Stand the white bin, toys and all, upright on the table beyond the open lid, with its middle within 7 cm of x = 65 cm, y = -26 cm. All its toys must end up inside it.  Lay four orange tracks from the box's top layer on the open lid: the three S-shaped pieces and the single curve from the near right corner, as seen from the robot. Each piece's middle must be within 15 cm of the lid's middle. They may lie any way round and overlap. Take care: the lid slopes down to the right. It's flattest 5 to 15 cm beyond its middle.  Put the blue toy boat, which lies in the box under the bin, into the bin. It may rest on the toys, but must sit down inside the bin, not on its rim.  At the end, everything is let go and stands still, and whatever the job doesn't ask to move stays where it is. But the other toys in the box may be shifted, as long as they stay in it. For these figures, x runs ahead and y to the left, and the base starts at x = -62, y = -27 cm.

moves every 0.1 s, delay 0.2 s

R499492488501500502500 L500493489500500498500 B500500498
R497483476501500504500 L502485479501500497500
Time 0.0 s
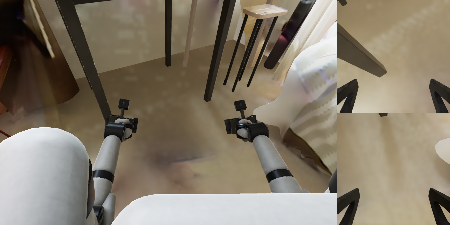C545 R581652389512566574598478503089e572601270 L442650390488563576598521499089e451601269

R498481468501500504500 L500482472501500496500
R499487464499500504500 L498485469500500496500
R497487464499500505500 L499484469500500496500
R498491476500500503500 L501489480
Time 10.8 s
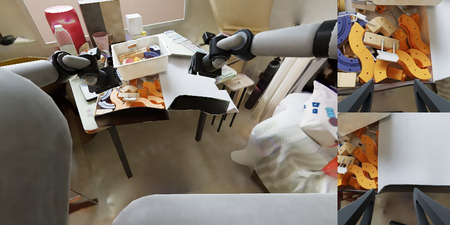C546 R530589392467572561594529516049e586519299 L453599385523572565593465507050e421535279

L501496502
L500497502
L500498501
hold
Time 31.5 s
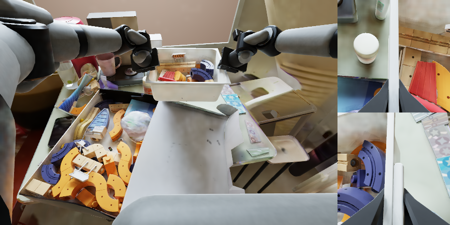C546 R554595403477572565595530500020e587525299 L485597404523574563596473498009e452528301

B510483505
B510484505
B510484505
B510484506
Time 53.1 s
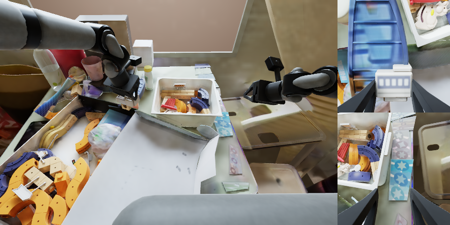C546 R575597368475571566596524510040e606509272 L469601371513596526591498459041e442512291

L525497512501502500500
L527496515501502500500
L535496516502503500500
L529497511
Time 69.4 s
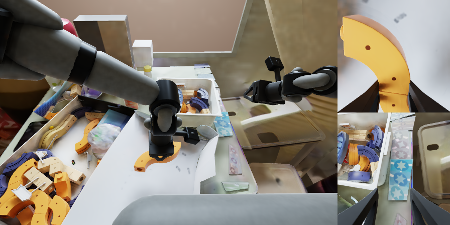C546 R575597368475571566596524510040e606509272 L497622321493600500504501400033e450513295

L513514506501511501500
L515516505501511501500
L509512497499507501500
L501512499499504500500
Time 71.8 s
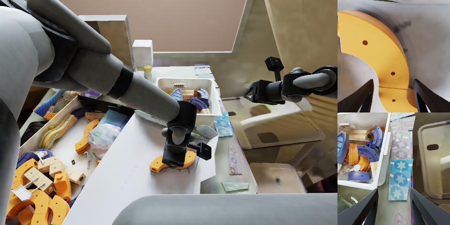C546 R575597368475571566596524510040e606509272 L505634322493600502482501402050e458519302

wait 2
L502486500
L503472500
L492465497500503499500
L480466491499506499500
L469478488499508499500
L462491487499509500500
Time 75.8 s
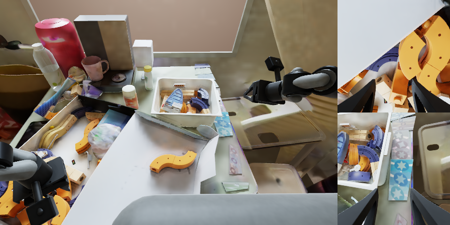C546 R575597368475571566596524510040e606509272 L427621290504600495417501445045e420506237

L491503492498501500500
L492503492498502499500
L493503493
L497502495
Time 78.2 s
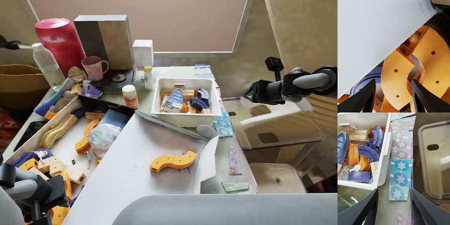C546 R575597368475571566596524510040e606509272 L423635283505599491414500449045e418511246

L500504500
L501504500
L501504501
L500502501500501500495
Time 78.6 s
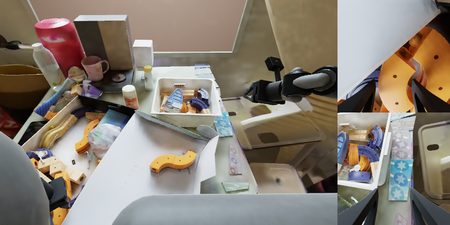C546 R575597368475571566596524510040e606509272 L423636284505600492415500448045e417512247

L499500501500501500495
L499499502501500500495
L499499501501500500495
L499499501500500501495
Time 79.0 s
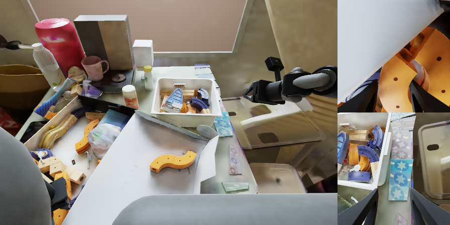C546 R575597368475571566596524510040e606509272 L423637284505600492414500449040e417513248

L500499500500500501495
L500499500500500500495
L499499500500500500495
L500499500500500500507
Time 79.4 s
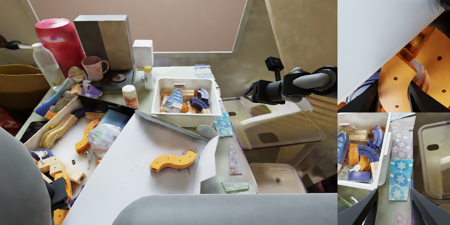C546 R575597368475571566596524510040e606509272 L424637284505600492414501449035e417513248

hold
hold
hold
hold
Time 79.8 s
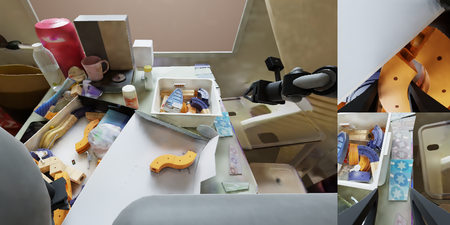C546 R575597368475571566596524510040e606509272 L424637284505600492414501449035e417513248

L496496505500500500505
L493493509
L493482508
L496472508
L500462511
L505459511
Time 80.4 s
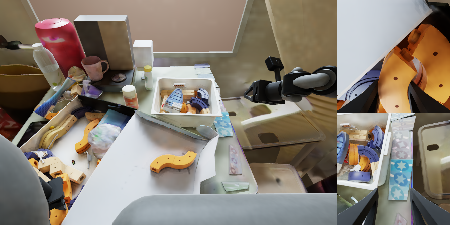C546 R575597368475571566596524510040e606509272 L422634284505599490414499450035e418512246

L506463513
L506469512
L504482507
L502492505
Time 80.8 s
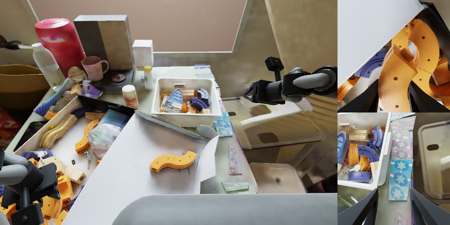C546 R575597368475571566596524510040e606509272 L423619287505599490414499449035e419507238

L501497503
L501497502
L501497502
L501497502
L501498502
L501498501
hold
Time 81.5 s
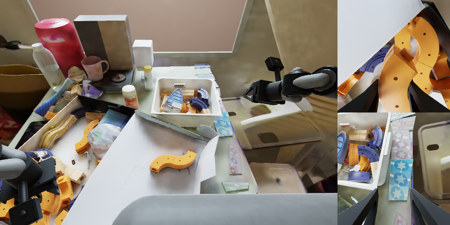C546 R575597368475571566596524510040e606509272 L424618288505599491414500449035e420506236

hold
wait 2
L513499503501497501500
L526499506502493502500
L535499508502492501500
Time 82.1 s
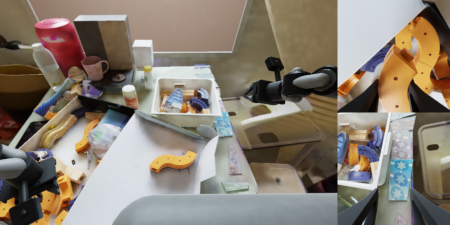C546 R575597368475571566596524510040e606509272 L425617288505600491414499448035e420506236

L534499505502492501500
L534500503501492502500
L535500505501491502500
L535501506502491502500
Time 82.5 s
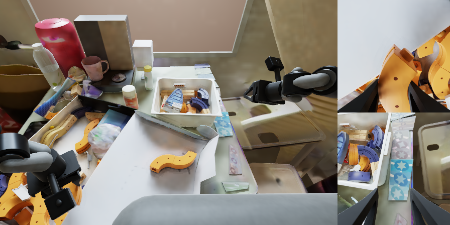C546 R575597368475571566596524510040e606509272 L440616293503600496421500438035e420506235

L537502505502492501500
L523502500500496500500
L521503501500496501500
L527505503501493502500
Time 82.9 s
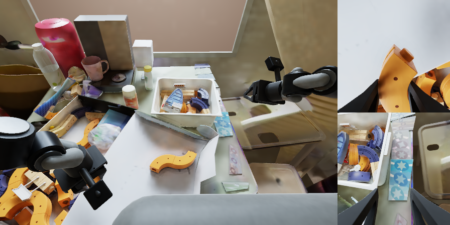C546 R575597368475571566596524510040e606509272 L453616297502600500428501431035e420507238

L540505503501493501500
L526504499499496500500
L522506499499496501500
L528506504501493502500
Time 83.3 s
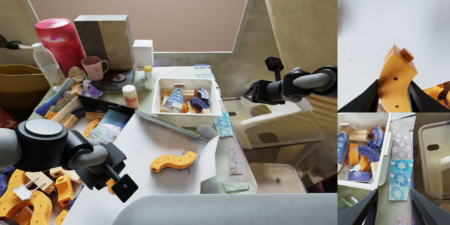C546 R575597368475571566596524510040e606509272 L464617299500600502435501424035e419509247

L540507503501494501500
L526505500
L523504504501496501500
L528506506501492502500
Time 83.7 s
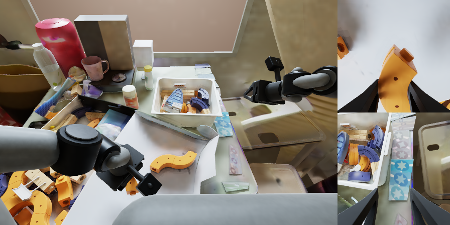C546 R575597367475571566597524510040e606509272 L474620299497600502442500419035e420513259

L542506506502494500500
L527505500e513511534
L522510500500497500500e515513532
L518513508503495502500
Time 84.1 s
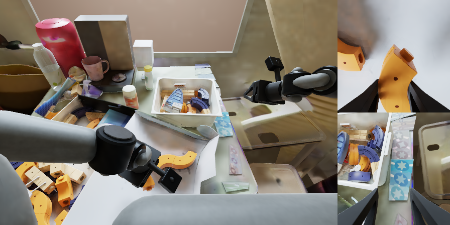C546 R575597368475571566596524510040e606509272 L486621301496600503450501413035e423521274

L520518504501495501500
L519514504502496500500
L510509504502497501500
L504509502
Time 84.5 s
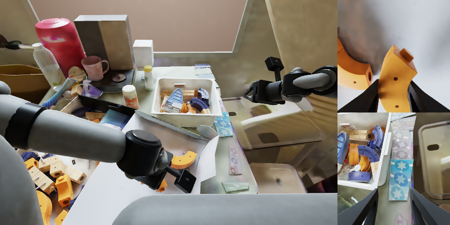C546 R575597368475571566596524510040e606509272 L492627303493600505457501410035e428528284

L500510504
L498510505
L500509503e505502506
L500506503e506499505
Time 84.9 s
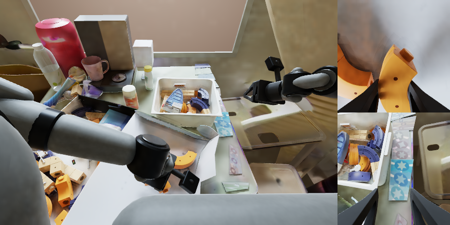C546 R575597368475571566596524510040e606509272 L493630303492600504458500409035e430532287

L499505503501499500500
L499506502
L498507502
L499506501
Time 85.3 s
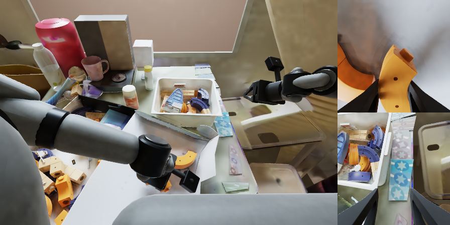C546 R575597368475571566596524510040e606509272 L493632304493600505459502409035e431533288

L499504501
L499503501502500501516
L499502502502500501516
L499501502501500500511
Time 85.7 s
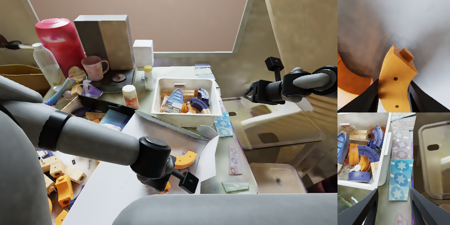C546 R575597368475571566596524510040e606509272 L493633304493600505459502409039e431534288

L498501502
L498501502
L498501502
L499500501
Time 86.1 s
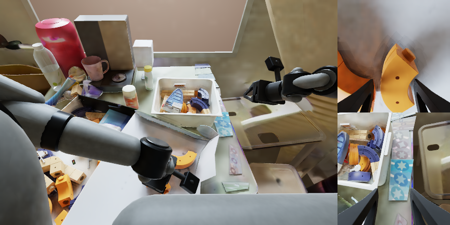C546 R575597368475571566596524510040e606509272 L493634305493600505459502409050e432535289

hold
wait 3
L501485498
L502471498
L497464496500495500500
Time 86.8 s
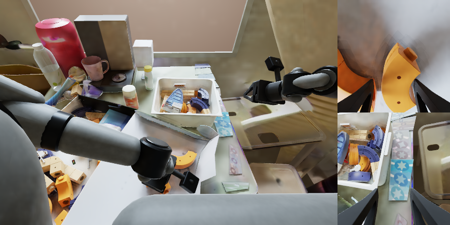C546 R575597368475571566596524510040e606509272 L493633305493600506459503409050e431533288

L489468495500490501500
L481480495500484500500
L478490495501481499500
L474497493501479499500e485502482
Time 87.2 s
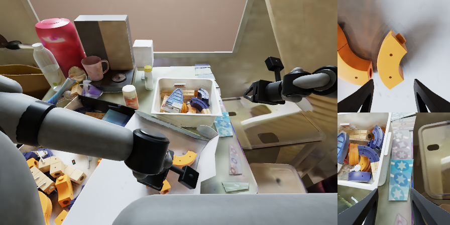C546 R575597368475571566596524510040e606509272 L490622303492600505470502405050e427528283

L476498490499479499500e486501483
L477495495500479499500
L477495495501480499500
L475498488499480499500
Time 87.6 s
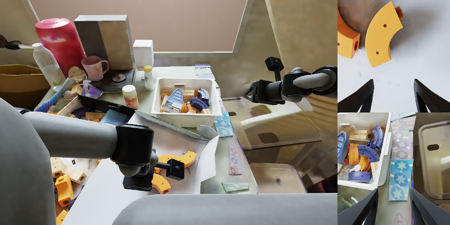C546 R575597368475571566596524510040e606509272 L481621301492600504495504400050e422529276

L475498489499479499500
L474497492500479500500
L475497492500480500500
L476497492500480499500
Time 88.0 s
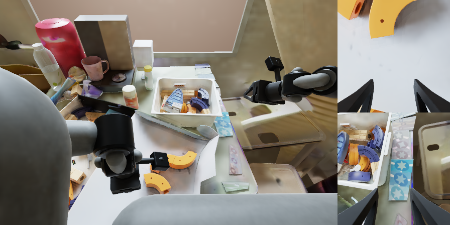C546 R575597368475571566596524510040e606509272 L470620298492600502528505404050e416530267

L476497492500480499500
L475497493500480499500e500474480
L474496495501480500500e503472481
L472494497502480501500
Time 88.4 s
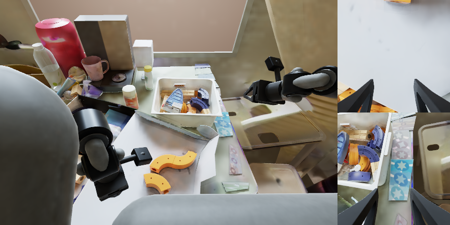C546 R575597368475571566596524510040e606509272 L462620295494600500551503414050e413526260

L475494498502480500500
L473496495501480500496
L473496495501480500500
L473496495501479500500
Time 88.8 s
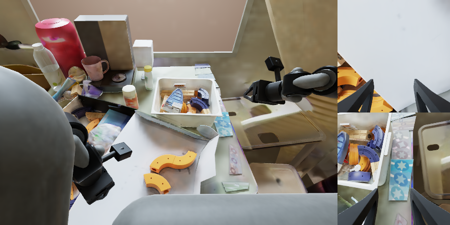C546 R575597368475571566596524510040e606509272 L451619292494600499575504435049e414517251

L473496495501479499500
L471498495501480499500
L470500494501480499500
L470503492500480499500
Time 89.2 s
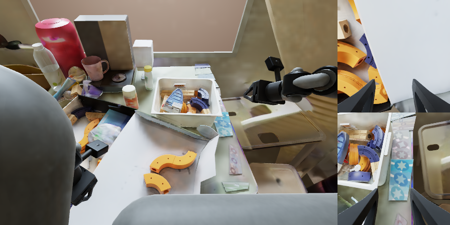C546 R575597368475571566596524510040e606509272 L440619290495600499591504459046e415512244

L469505490500480499500
L469506489500480498500
L471506489500481498500
L482504493500488498500
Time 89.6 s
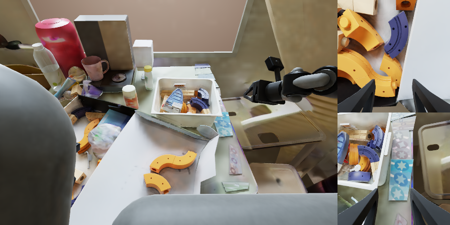C546 R575597368475571566596524510040e606509272 L426620288495600500599505486046e417509240

L487503494499490498500
L488503495500489497500
L485503496500490499500
L489502497500492499500
